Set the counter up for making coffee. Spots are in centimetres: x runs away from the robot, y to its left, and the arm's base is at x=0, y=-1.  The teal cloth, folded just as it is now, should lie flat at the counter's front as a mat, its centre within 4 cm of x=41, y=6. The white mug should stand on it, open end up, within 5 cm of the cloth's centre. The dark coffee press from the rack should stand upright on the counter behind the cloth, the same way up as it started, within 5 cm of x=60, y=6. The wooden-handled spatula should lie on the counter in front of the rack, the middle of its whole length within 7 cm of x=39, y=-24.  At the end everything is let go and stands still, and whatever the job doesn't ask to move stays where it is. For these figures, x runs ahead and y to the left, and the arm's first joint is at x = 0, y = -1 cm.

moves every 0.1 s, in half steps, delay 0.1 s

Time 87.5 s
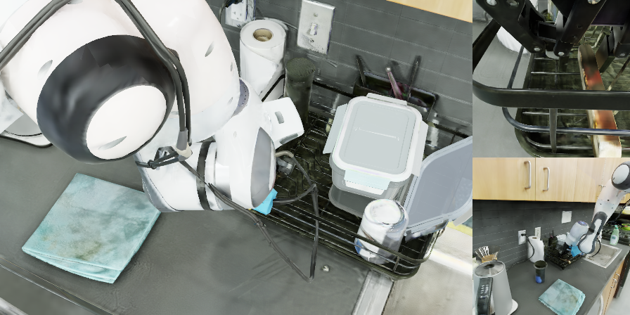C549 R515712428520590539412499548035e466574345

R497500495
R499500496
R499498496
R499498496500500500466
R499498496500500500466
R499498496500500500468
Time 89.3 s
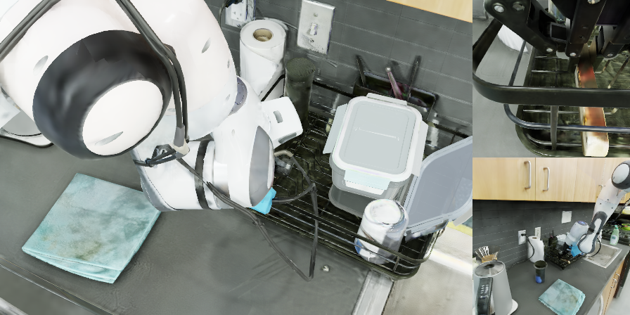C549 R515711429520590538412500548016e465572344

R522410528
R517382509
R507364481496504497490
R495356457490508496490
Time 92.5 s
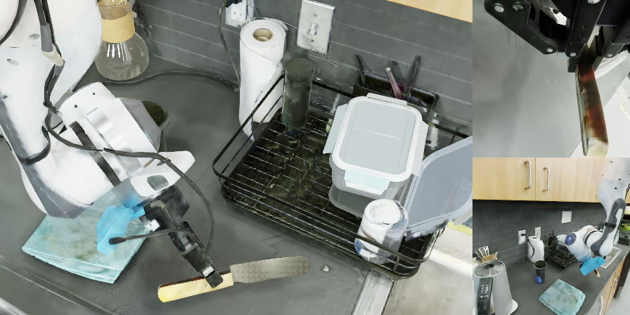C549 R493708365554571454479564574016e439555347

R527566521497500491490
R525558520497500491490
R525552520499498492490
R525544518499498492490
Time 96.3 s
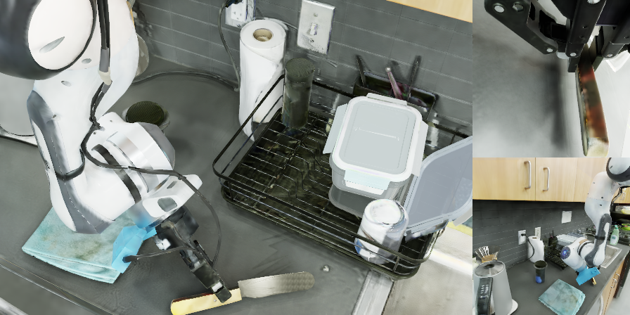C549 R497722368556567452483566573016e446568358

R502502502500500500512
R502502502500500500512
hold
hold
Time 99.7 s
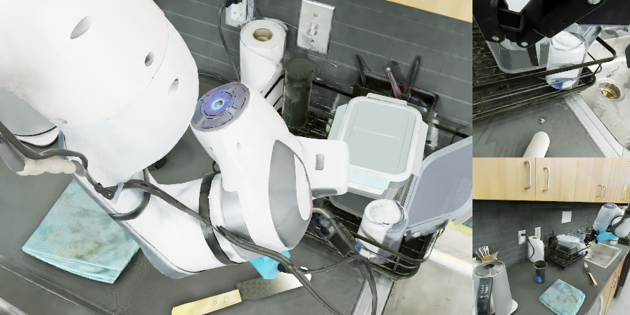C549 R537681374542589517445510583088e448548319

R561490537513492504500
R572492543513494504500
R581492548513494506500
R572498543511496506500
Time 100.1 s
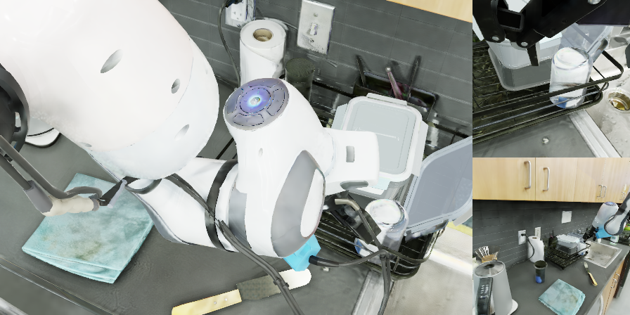C549 R545678378540589523441505581088e453550314

R560516539509496506500
R547532532507498505500
R539540531505500505500
R534540528505500505500
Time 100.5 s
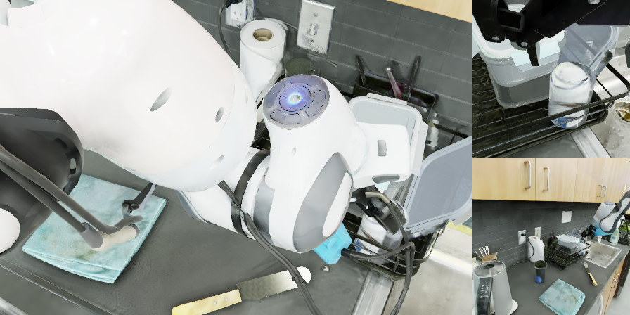C549 R552679382538588527440502580088e460554312

R530534527
R527530523
R525526520
R526524516
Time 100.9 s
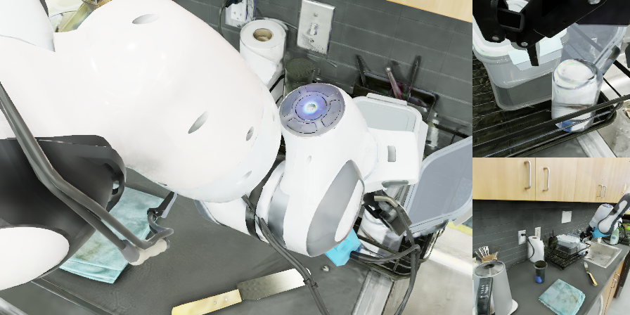C549 R555683385537588529440499580088e464558312

R524524514
R524524514
R518520511
R515516509
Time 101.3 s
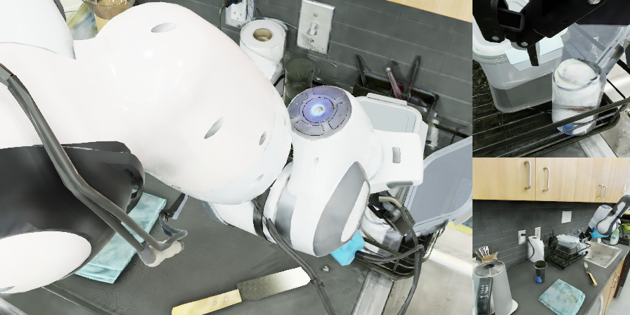C549 R557685386537588529440499580088e466559313

R513512506
R512510504
R510510504
R508510503
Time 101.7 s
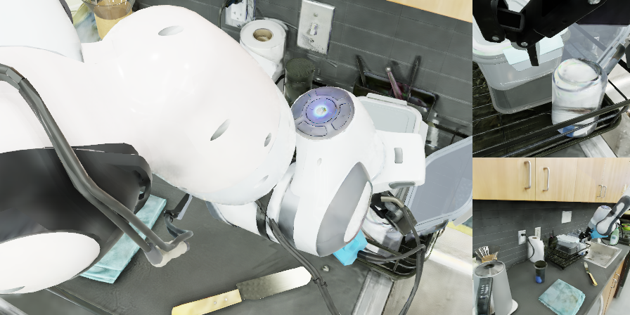C549 R557685386537588529440499580088e467560313

R506508503
R504504503
hold
hold
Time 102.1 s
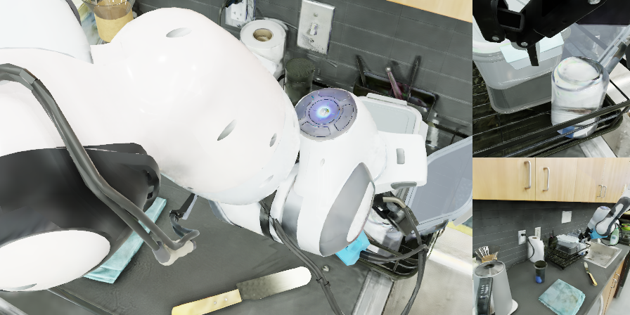C549 R558687387537589528439500580088e468561314

hold
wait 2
R498506498505498497500
R501514496508496491500
R503524496515490484500
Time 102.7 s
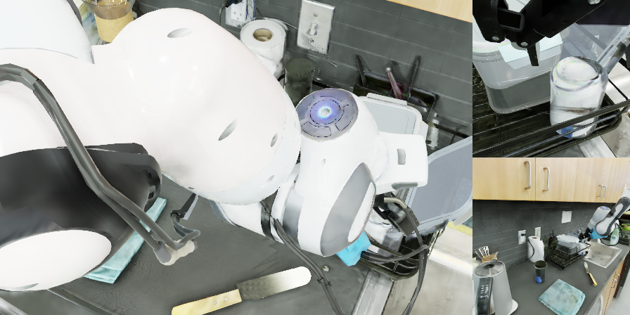C549 R559687386538588528439500580088e468562316

R500536500519486481500
R497542508517488485500
R498540514513492492500
R499532520511496496500
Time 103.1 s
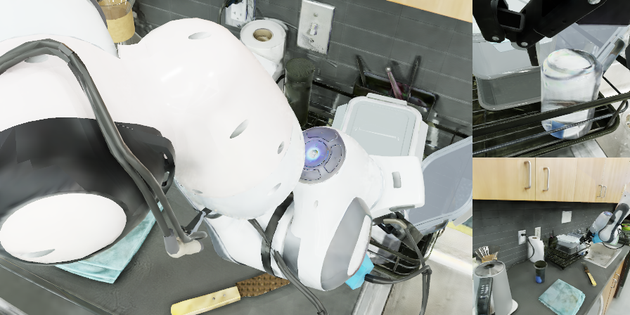C549 R560693385543583535435501576088e470566321

R507520521509498497500
R511514518509500497500
R511514518509500497500
R509514518511500498500
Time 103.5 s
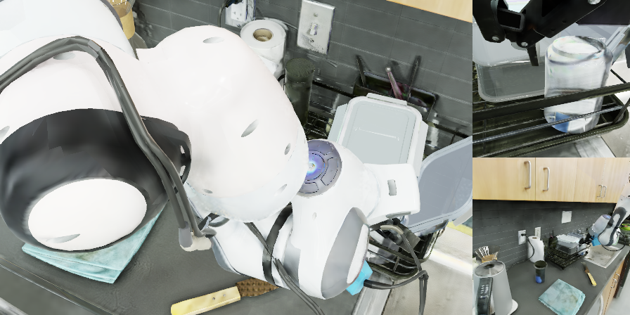C549 R561696387543583536434502575088e472569324

R508516515510500500500
R508514515510502500500
R506508513510502500500
R502504511510502500500
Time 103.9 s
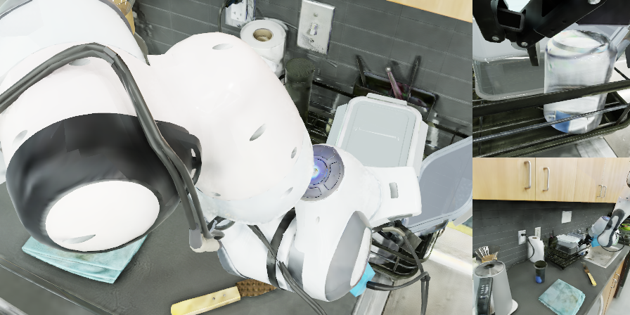C549 R562698388543582537433502575088e473571325

R500500510508502499500
R499498508508502499500
R499498508508502499500
R499498508508502499500
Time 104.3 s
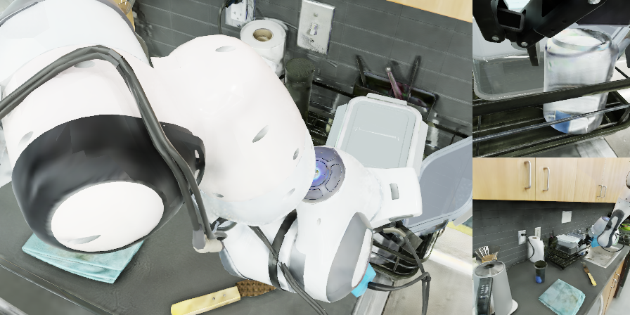C549 R563698388544582537433502575088e474572326

R499500506508502501500
R497500504
hold
hold
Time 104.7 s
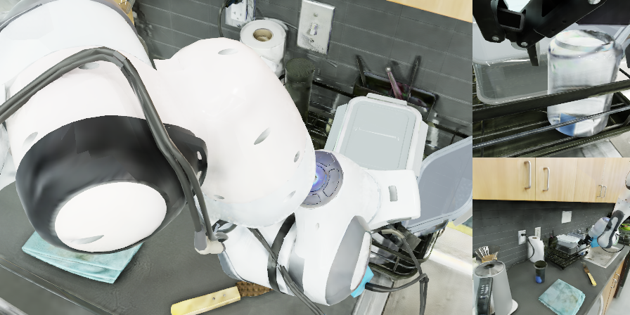C549 R562698389544581539434499575088e474572326

hold
hold
hold
hold
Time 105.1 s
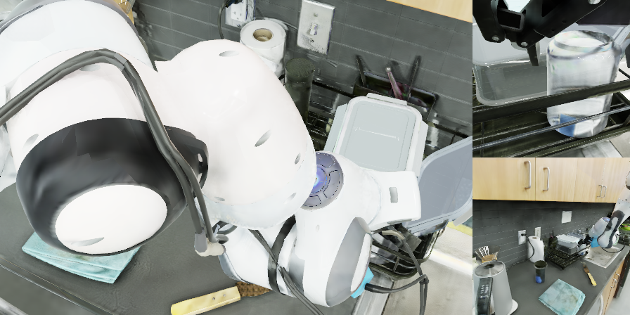C549 R563698389544581540435498576088e474572326

hold
hold
hold
hold
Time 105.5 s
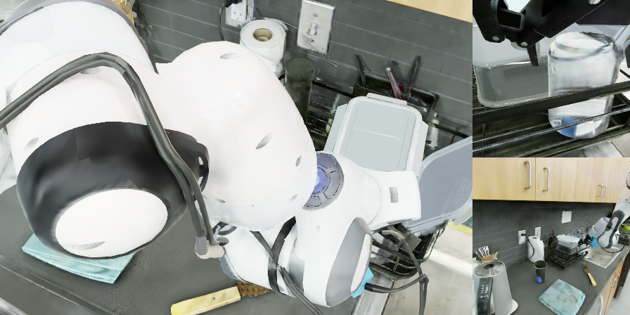C549 R562698389544581540434498575088e475572325

hold
hold
R500502498498500500460
R502502498498500500460
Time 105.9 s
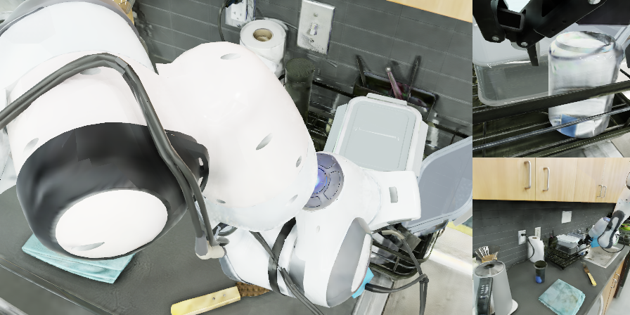C549 R562698389544581540434498575085e475572325

R500502500498500500460
R500502500498500500460
R500502500498500500460
R500502500498500500460
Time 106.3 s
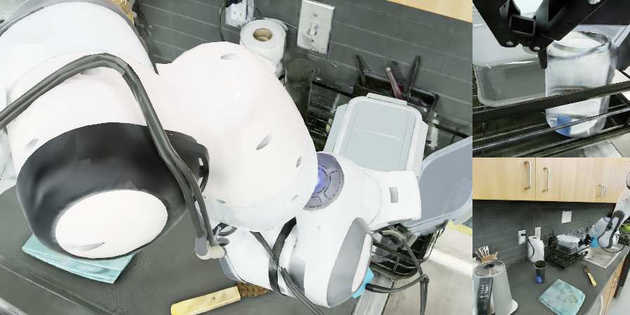C549 R562698389544581540434498575072e475572325

R500502500498500500460
hold
hold
hold
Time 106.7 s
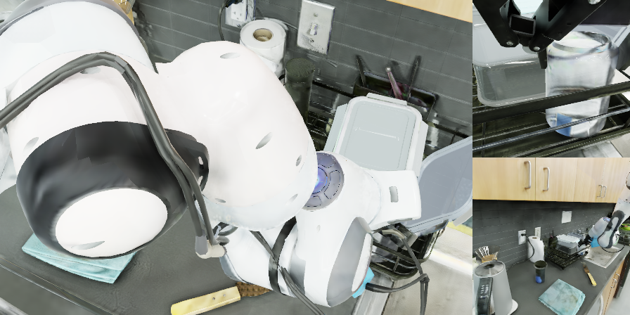C549 R563698389544581540434499575072e475572325

hold
R508486491
R515470482
R522446475
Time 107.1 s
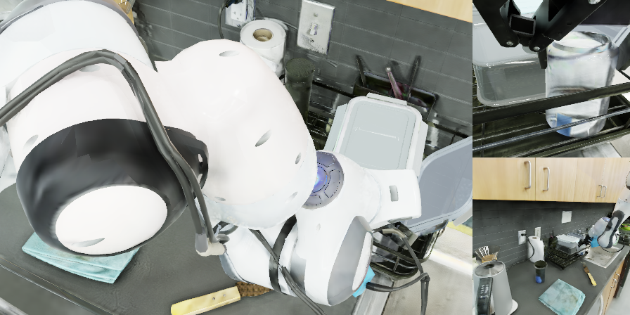C549 R563698389544581540433499575072e475572323

R530422468
R530388468
R527366472
R508352475502502500490
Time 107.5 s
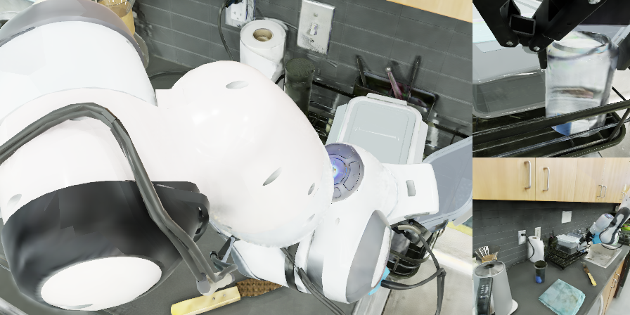C549 R567689386543581540434498575072e474569312

R490346476500502502490
R447386475500500512490e430432407
R413428473501502520490
R387464473501502529490
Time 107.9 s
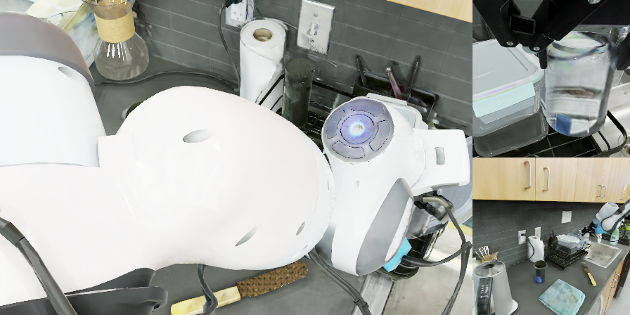C549 R567672384540583540437493577072e469563297

R402482477500500522490
R405488474500502522490
R405490472502502525490
R397490473502504527490
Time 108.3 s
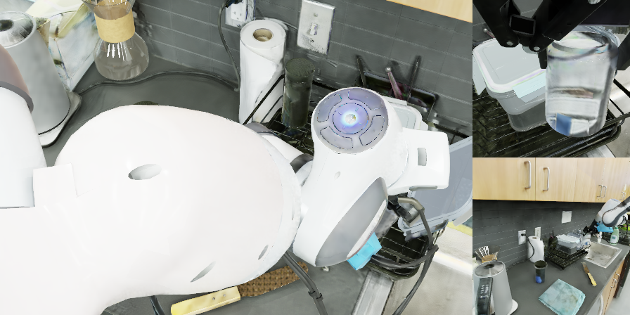C549 R553672382528587541440483578072e464559289

R417486478501502520490
R414490481503504521490
R409494485502504525490
R399496487503504529490
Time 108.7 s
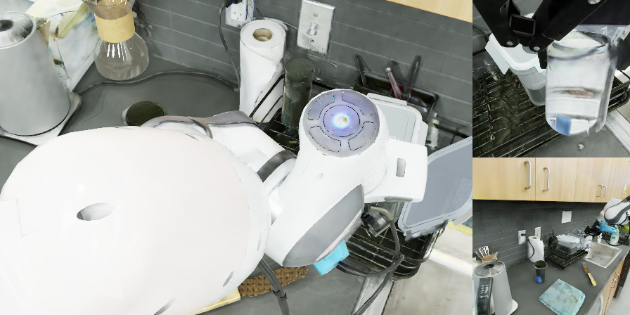C549 R540672379517590541445474579072e460558283

R418494490504502523490
R417496496506504523490
R415500502506504525490e474492473
R403502508507506530490
